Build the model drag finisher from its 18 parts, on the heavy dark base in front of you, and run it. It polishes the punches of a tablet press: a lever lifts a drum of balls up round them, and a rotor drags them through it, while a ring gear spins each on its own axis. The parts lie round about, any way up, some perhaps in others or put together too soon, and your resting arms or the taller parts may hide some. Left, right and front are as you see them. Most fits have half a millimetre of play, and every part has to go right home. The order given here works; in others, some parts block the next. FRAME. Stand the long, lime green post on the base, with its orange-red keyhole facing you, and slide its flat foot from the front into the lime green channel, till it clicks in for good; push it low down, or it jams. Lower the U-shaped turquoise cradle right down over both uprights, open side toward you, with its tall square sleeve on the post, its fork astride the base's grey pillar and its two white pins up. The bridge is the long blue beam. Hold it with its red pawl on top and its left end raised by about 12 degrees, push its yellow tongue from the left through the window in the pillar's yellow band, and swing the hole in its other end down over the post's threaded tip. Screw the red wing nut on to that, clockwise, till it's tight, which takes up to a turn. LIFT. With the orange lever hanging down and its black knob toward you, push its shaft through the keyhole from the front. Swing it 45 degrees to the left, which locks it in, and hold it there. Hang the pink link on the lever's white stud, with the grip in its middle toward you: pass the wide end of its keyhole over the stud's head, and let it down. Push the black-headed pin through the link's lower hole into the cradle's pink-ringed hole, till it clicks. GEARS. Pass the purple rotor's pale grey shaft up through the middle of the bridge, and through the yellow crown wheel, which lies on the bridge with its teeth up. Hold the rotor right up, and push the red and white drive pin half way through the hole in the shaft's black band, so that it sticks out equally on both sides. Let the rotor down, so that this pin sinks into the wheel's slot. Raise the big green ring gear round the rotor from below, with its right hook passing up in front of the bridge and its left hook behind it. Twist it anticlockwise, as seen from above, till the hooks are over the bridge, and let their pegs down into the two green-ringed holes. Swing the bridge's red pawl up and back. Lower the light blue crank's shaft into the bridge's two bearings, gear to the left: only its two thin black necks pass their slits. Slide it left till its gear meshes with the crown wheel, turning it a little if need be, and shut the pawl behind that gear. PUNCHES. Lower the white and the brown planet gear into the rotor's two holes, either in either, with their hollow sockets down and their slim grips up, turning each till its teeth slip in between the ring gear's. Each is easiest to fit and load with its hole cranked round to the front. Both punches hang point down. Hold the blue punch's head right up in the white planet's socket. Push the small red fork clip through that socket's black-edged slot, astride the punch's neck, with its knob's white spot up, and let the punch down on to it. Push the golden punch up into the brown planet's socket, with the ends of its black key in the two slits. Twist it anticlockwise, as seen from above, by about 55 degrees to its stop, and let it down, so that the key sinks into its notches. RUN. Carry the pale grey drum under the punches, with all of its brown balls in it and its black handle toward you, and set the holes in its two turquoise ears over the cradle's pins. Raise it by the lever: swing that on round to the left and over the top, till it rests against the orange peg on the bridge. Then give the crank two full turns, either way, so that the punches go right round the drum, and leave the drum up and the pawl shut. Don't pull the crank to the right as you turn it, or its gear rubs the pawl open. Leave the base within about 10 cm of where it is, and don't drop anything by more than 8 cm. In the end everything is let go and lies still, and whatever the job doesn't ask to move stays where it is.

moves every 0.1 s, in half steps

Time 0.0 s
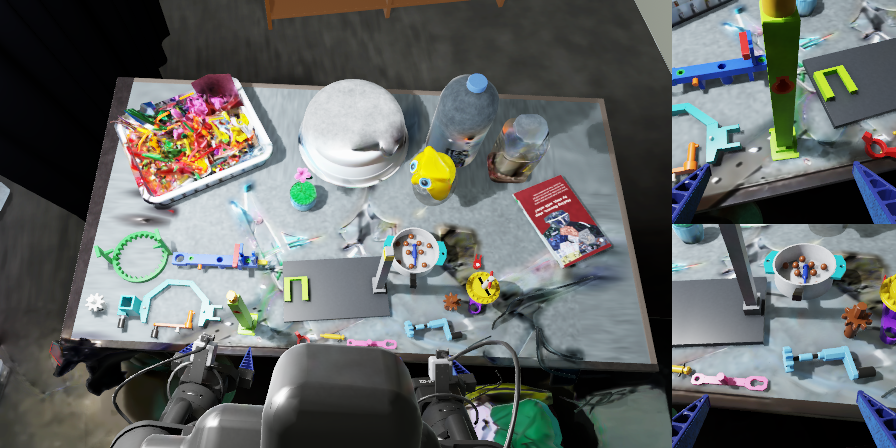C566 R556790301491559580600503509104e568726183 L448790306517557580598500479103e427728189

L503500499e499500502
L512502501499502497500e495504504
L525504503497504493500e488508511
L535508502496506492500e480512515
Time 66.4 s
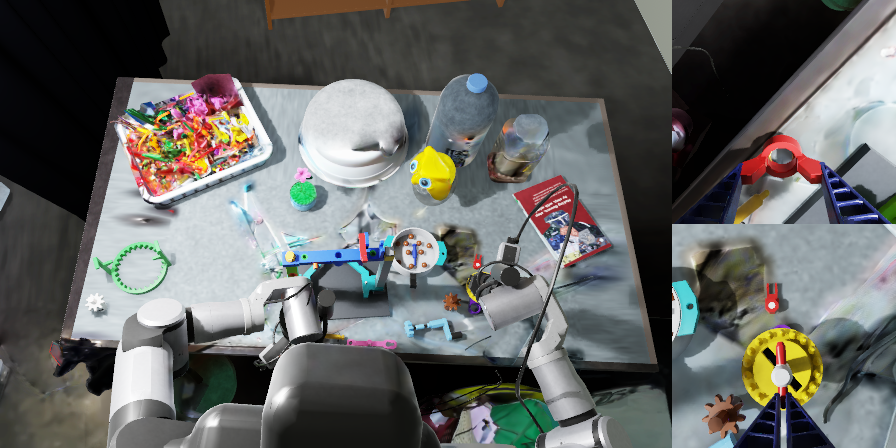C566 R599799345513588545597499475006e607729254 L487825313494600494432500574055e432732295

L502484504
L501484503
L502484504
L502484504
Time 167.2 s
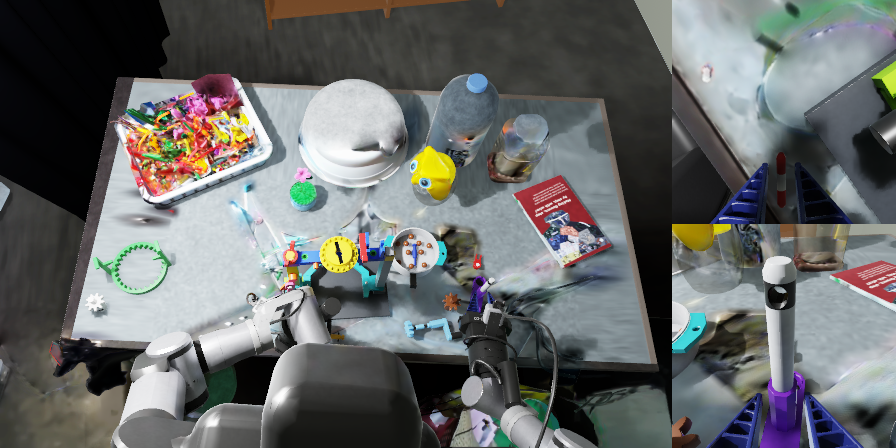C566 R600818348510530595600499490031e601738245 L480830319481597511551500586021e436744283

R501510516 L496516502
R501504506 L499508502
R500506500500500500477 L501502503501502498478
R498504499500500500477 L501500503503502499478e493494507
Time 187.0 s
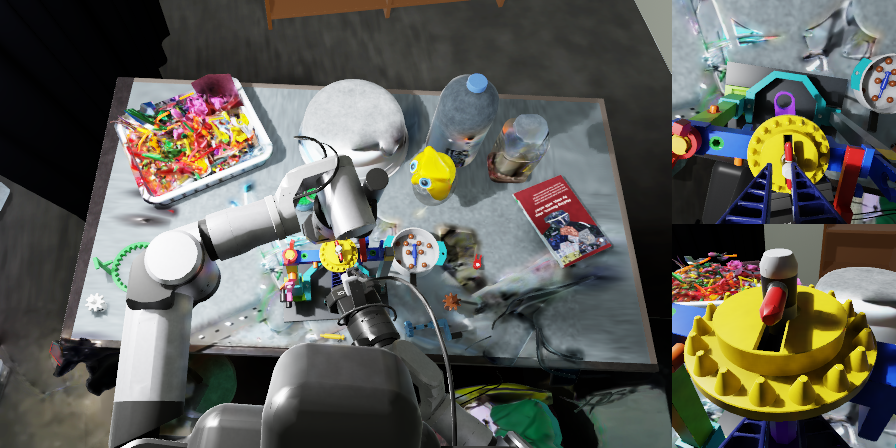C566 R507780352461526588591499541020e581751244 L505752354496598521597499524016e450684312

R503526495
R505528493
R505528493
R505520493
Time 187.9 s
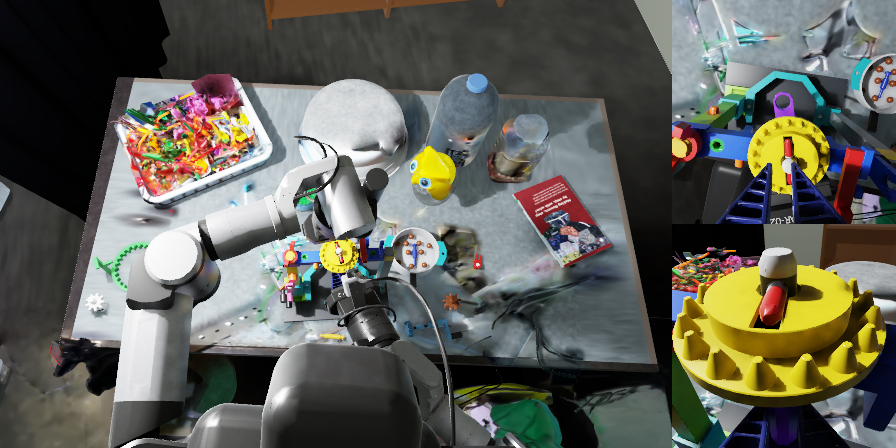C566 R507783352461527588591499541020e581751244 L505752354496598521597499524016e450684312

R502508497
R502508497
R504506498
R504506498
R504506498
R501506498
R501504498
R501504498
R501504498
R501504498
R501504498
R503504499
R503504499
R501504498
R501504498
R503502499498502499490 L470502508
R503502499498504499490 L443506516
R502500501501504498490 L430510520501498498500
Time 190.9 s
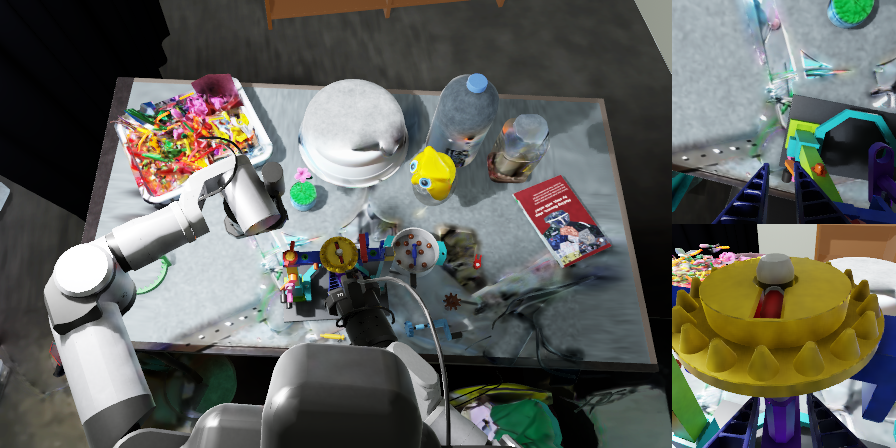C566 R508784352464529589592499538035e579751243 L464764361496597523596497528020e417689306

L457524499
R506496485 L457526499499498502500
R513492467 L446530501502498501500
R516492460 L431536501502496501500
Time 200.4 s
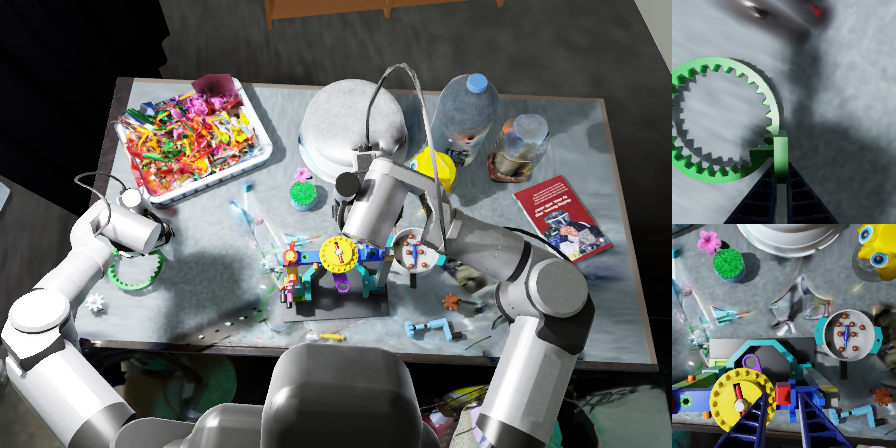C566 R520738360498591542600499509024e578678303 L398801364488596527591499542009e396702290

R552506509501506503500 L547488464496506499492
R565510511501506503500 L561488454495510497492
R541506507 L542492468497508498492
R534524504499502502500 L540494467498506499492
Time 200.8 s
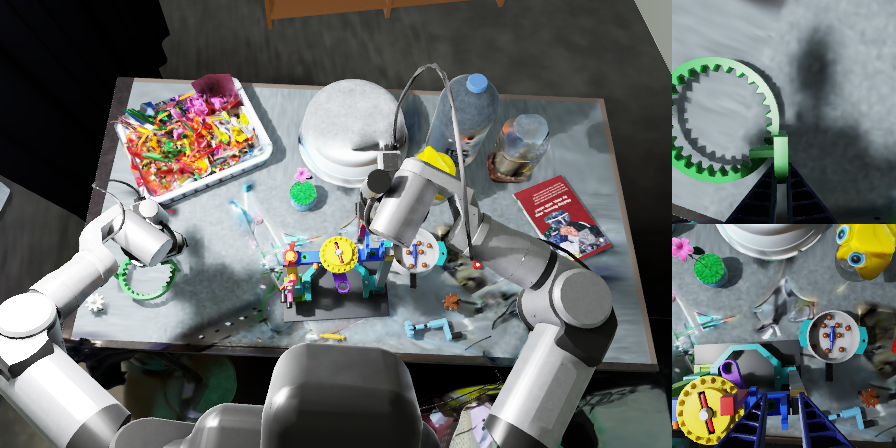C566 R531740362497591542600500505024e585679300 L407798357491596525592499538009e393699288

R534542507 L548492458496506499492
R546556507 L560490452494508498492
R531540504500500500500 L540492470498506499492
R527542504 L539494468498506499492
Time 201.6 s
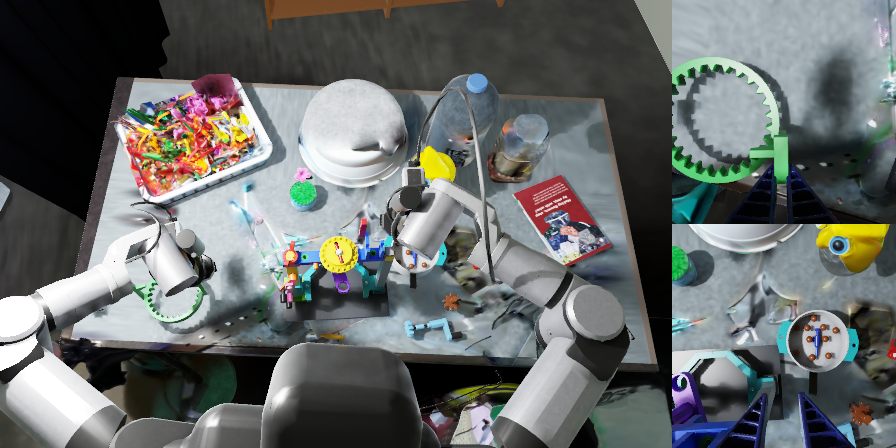C566 R543758365497590543600501504024e594689296 L427795342495597522595498532009e391695286

R524552507 L549494461499506497492
R532562507 L561494454499506497492
R525544505 L540496467
R524546504 L544498467498506499492
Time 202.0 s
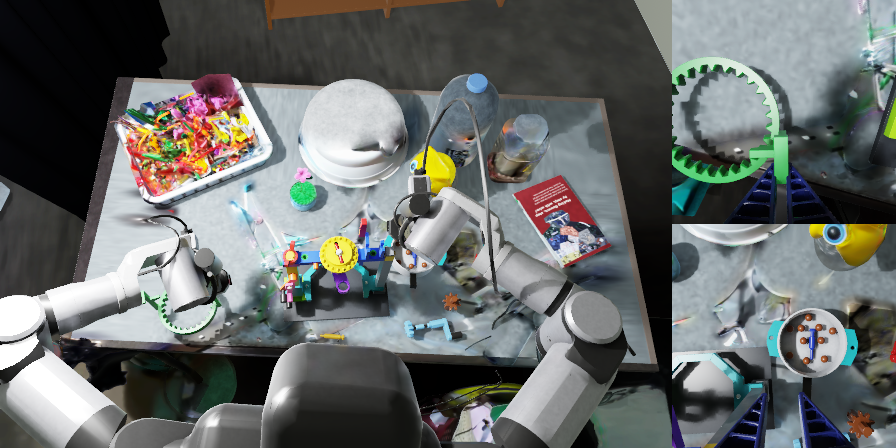C566 R548768366497590543600501505024e595694294 L436793335496597522595497530009e391695286

R526554508500502500500 L551496462501506498492
R531568504 L563496454501508498492
R519546504 L543498466
R518548503501502498500 L546498469499506497492
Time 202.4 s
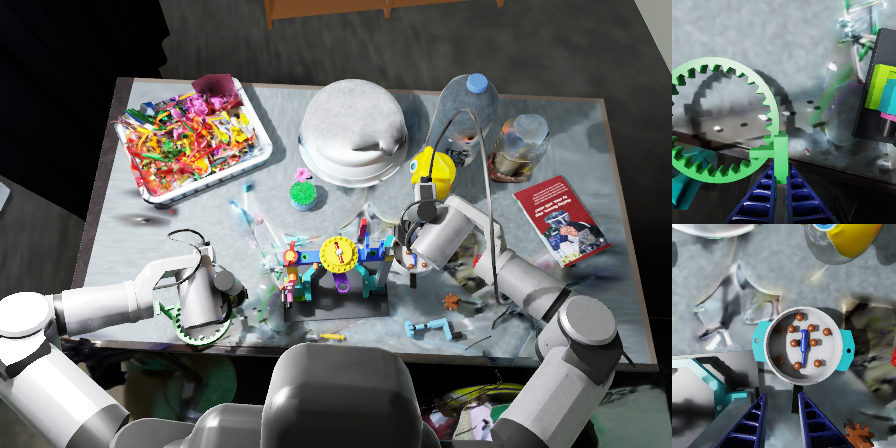C566 R553778368497590543600501503024e596699293 L446792328498597523596496527009e393697288

R517558507 L554496464
R522572500498504499500 L566496458501506498492
R515548503 L547498471501506498492
R513548502e492536494 L548498473500506500492
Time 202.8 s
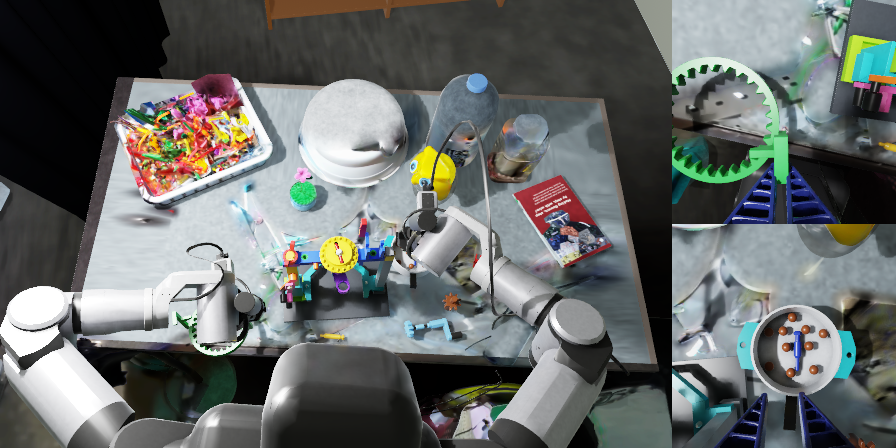C566 R556789369499590544600501502024e595704292 L456791321499597524597495525009e397701292

R514558505501502498500e488544492 L557496471502506501492
R514572500 L570494466501508498492e539534525
R509548501 L546496476501506498492
R512550501501504498500 L551496479499506497492
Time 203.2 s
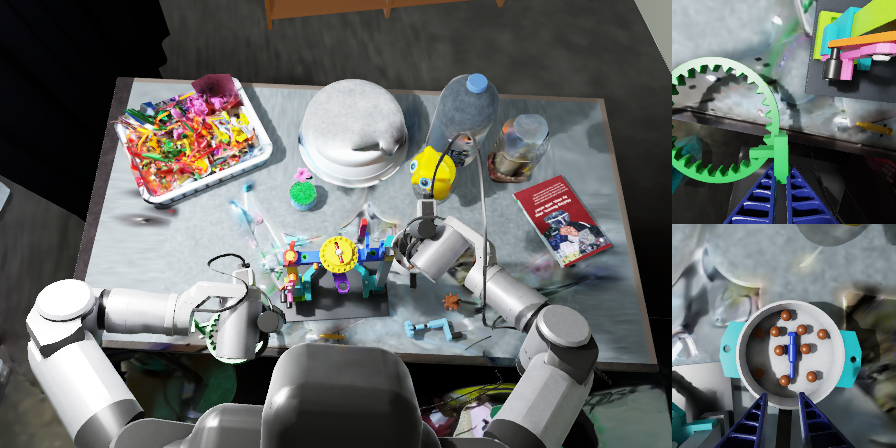C566 R558800370500590544600500500024e592711291 L467790316500597524598494521009e404706296

R509560504 L559494478501506498492
R509574497501502498500 L571492474501508498492
R510550500 L548496480
R508546496498504499500 L549496485500506500492
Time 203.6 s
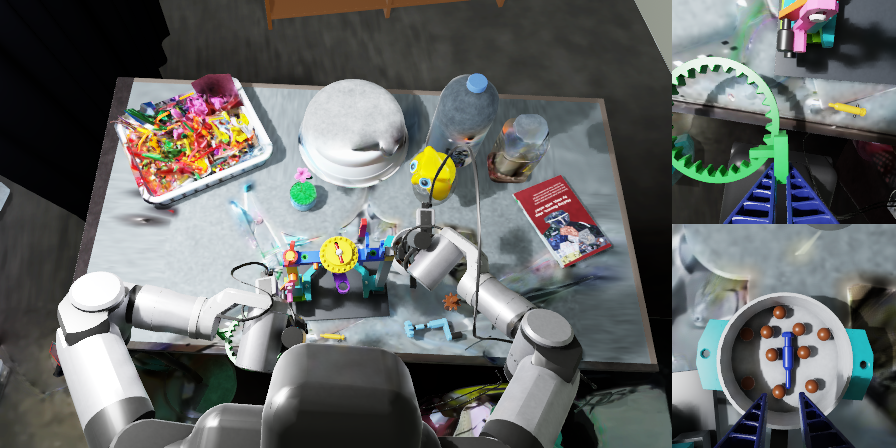C566 R559811370501589546600500499024e588717291 L479789311502597525598494517009e414710301

R506550502 L559494485500506500492
R508562498501502498500 L571492481501508498492
R510544500 L547496489
R507524497 L549496492500506500492
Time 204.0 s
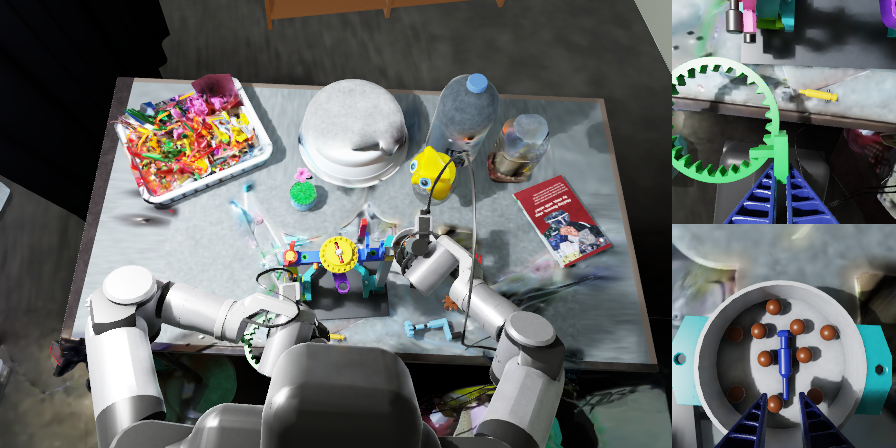C566 R560820370502589546600499497024e584722291 L491787308504597525599493512009e425712305

R503512499 L562494492500506500492
R501512498 L573492490501508498492e573488521
R502510497 L549494495e552480516
R502506497 L548494504502508501492
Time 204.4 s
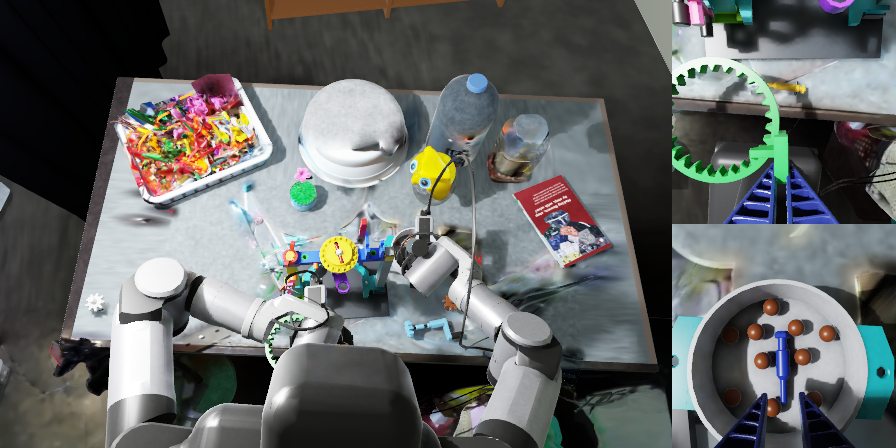C566 R560822371502589546600499497024e583723291 L503786307505597525599492508009e437711308

R499504497 L562492509500510500492
L572490511500512500492
L549494510502508501492
L537494521502510501492
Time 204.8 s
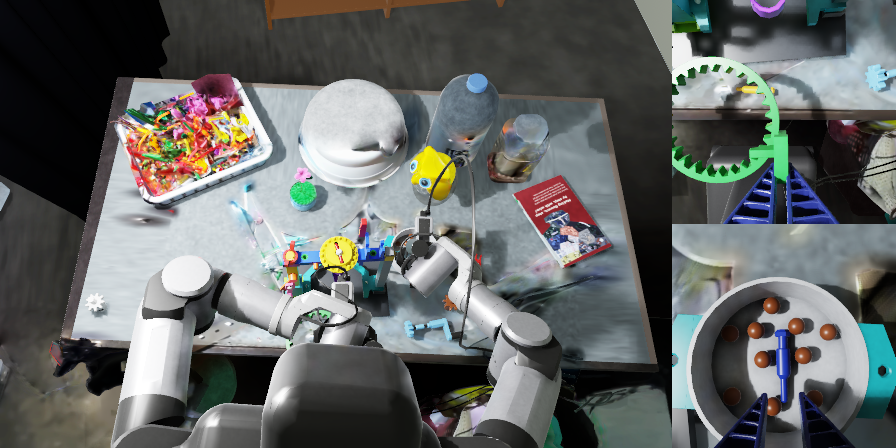C566 R560822370502589546600499497024e583723291 L514784309507597525600493500009e447709309

L537494535502514501492e530476506
L543492544503514502492e533474506
L541492543505514503492
L530494548503514502492
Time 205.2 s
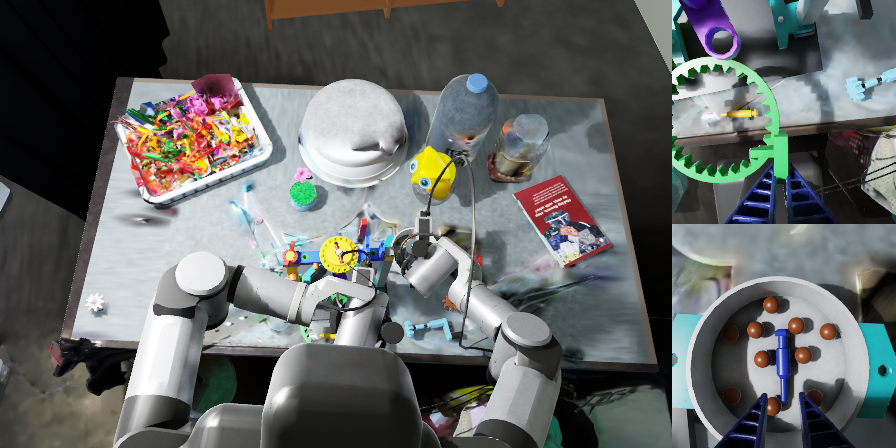C566 R560822370502589546600499497024e583723291 L522782317508596526599495488009e453705310

L519494557503514502492
L512496560502514504492
L515496556502514504492
L509498536502506501492
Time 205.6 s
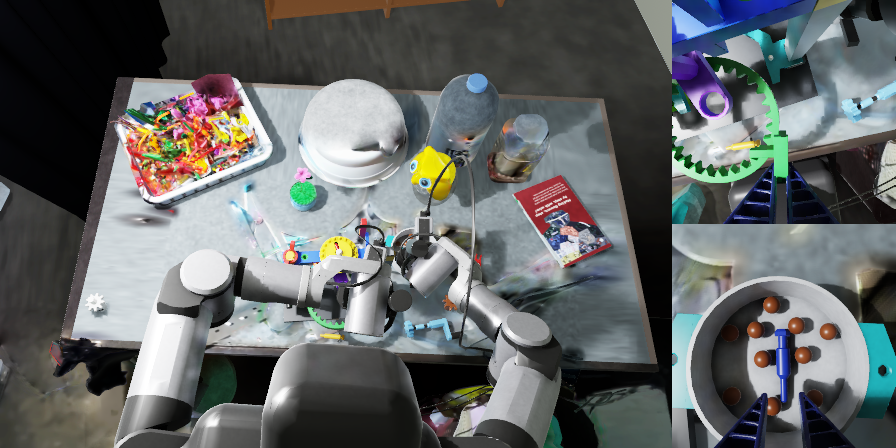C566 R560822370502589546600499497024e583723291 L525782327509596527598497479009e455703310

L504498529502506501492
L500500532502508501492
L500498532502506501492
L499500526
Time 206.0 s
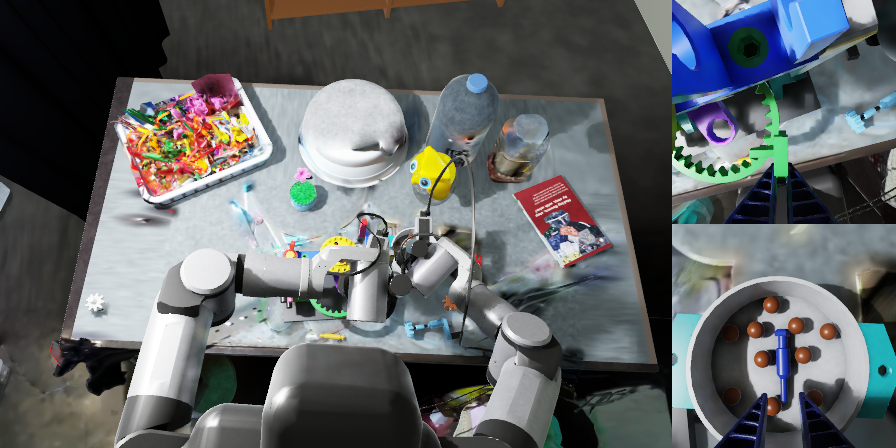C566 R560822370502589546600499497024e583723291 L525781334509596528597498474009e456702310

L501500523502504501492
L502500518
L503500514500504500492
L501500513
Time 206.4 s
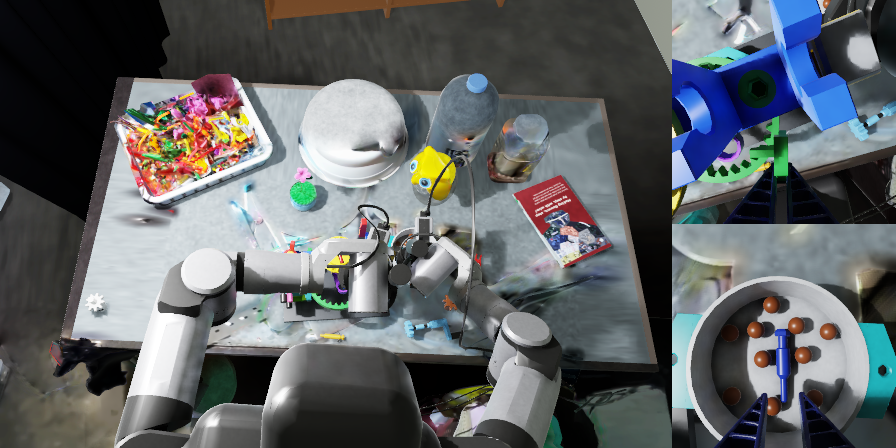C566 R560822370502589546600499497024e583723291 L525781337509596528596499471009e456702310

L500500510502502501492
L500500510
L500502510
L500502510500502500492
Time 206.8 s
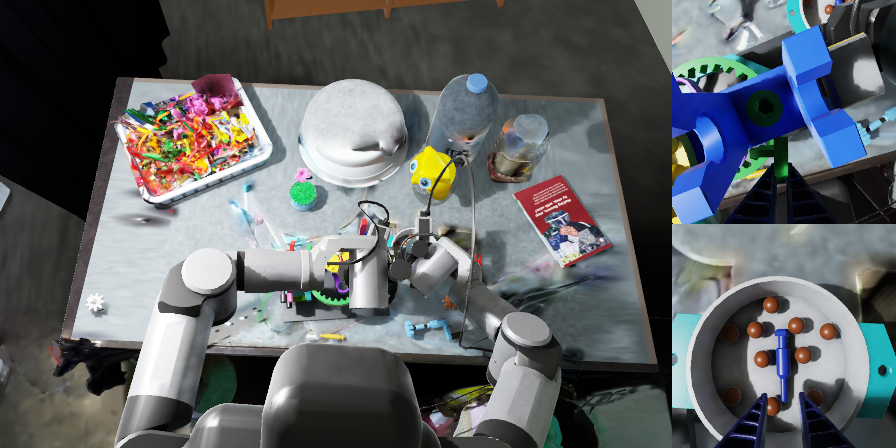C566 R560822370502589546600499497024e583723291 L525781340509595529596500471009e456701310

L502502504
hold
hold
hold
R502518511501502506500 L502492501
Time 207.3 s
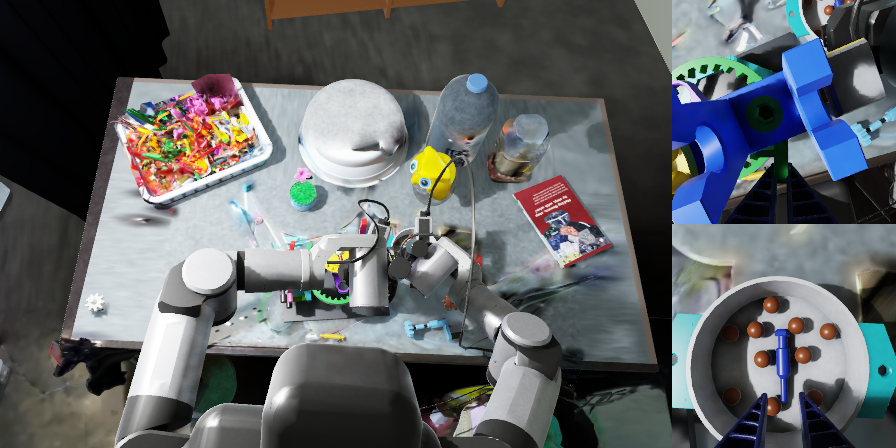C566 R560823371501589546600500498024e582723291 L525781340509595528595500470009e457701310

R502534521500500510500 L502482501502498501492
R507536517500502507500 L501470503
R510528517 L501464498
R505516511 L500462500
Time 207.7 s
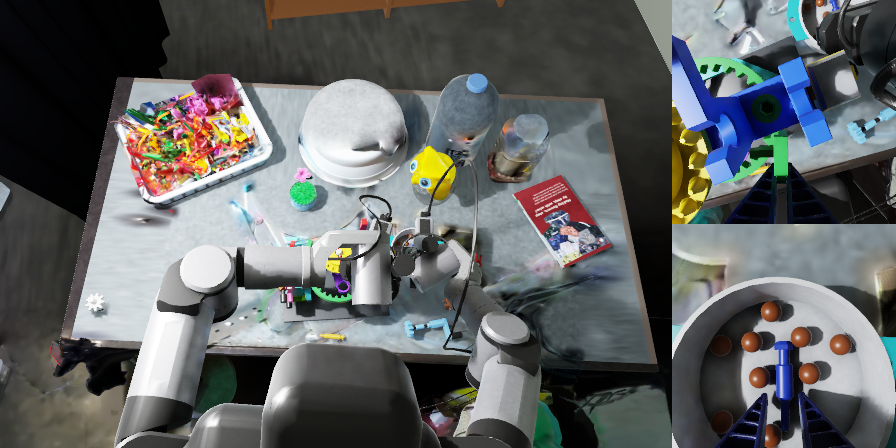C566 R560830373498589546600504498024e575727292 L525775340508595529596500471009e457698310

R504502508 L500462500
R501498506500502500476 L500462500
R497496505500500500476 L500462500
R498496503500500500489 L503478507500490500492
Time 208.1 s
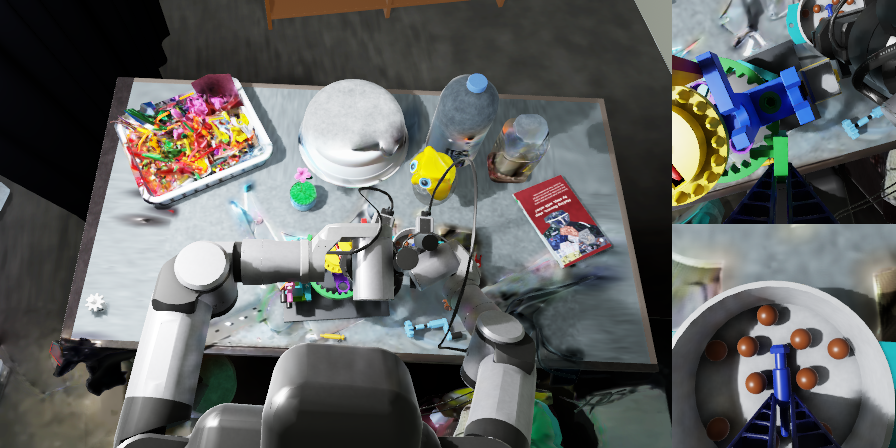C566 R560830374498589546600503497012e573727292 L525768340508595529596500473009e457695311

R499498502500500500490 L505492513500480500492
R499488502500500500490 L506500516500476500492
R499478502 L505500518500476500492
R499458502 L505500518500474500492
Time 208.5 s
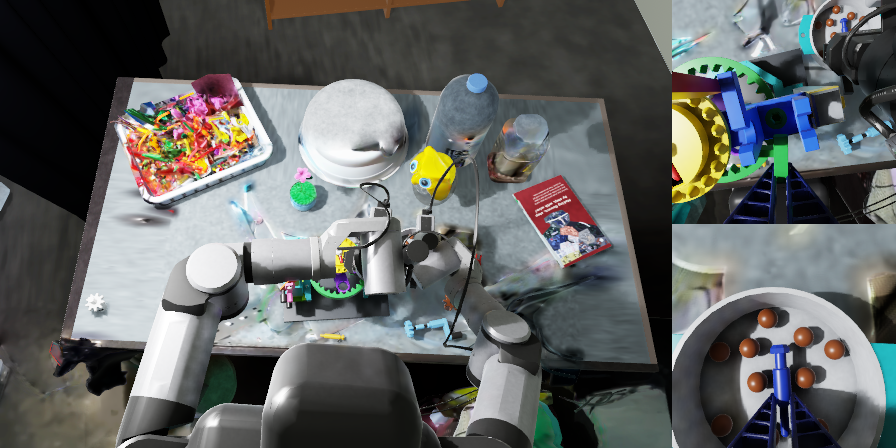C566 R561827374499589546600503497012e576725292 L526767343503595530599500489009e462694310

R497448501 L505498518500476500492
R496462502 L502498511500486500492
R494470501502492501490 L500500510500486500492
R498470499500486500490 L500500510500486500492
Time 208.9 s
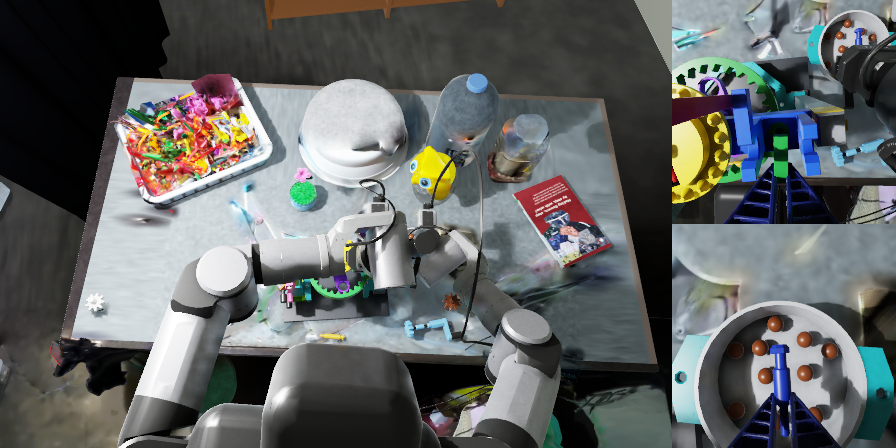C566 R560819374497589546600503501012e583721292 L527767345500595530600500501009e465694309

R501472498500486500490 L502500508502486501492
R497476498500480500490 L500500507502490501492
R498482496500472500490 L499500504e506488499
R498488499502482501490 Le503486499
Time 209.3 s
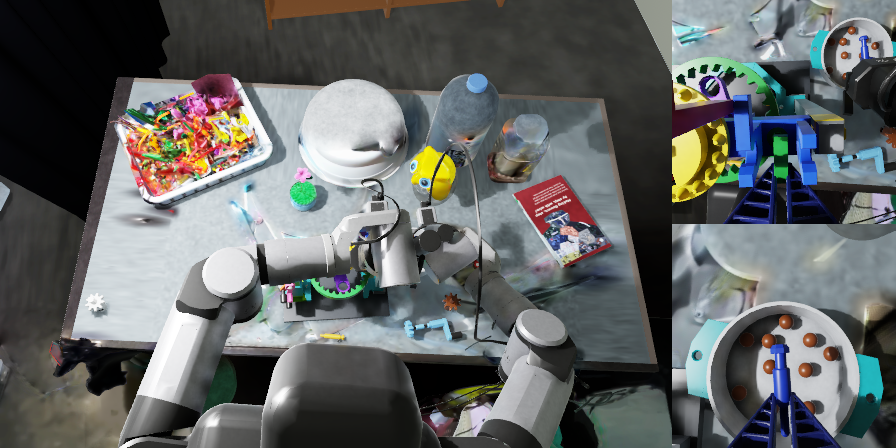C566 R560815373490589545599503516012e587718291 L527767346498595530600500506009e467693308

R500490500502486501490 L498500503
R498492496500480500490
R502490497500482500490
R501490498500480500490
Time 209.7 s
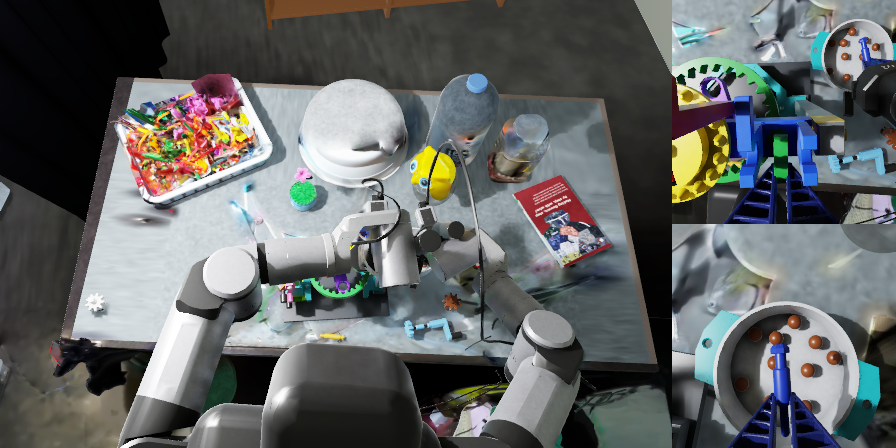C566 R560813373483589543595503530012e589717290 L527767346498595530600500506009e467692308

R499490497500478500490
R501492498500486500490e505506493
R503496499500494500490e503506495
R501500498499496502490
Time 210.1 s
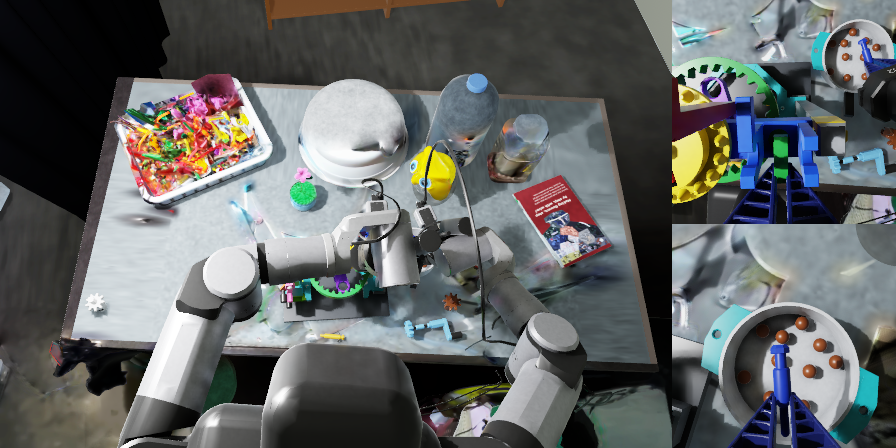C566 R560812372479589541592503539012e590717290 L527767346498595530600500506009e467692308

Le502488501
Le502488501
hold
hold
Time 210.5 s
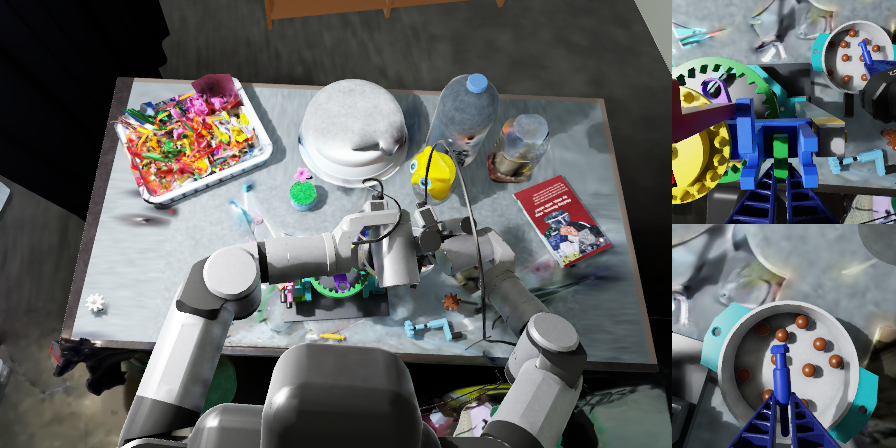C566 R560812372479589541592504540012e590717290 L527767346498595531600500506009e467691308

hold
hold
hold
hold
hold
